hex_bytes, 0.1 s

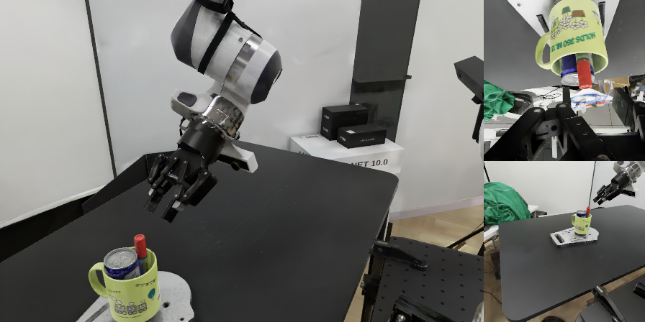R -139 336 530, -48 66 -57, 74 -4 -67, 46. Camera 540, 0 42 91, 100 0 0

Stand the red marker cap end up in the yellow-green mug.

done
